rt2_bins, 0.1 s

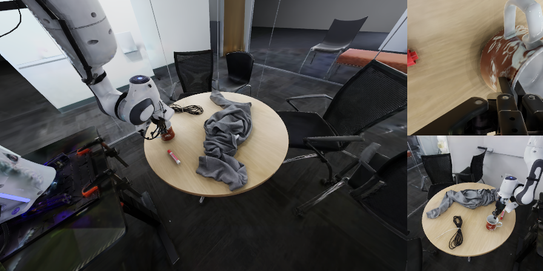R 477 83 91, 7 24 -97, 35 90 25, 6. Camera 341 -501 589, 39 57 -72, 76 -64 -10

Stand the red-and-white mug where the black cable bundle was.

0 128 128 126 128 127 127 255
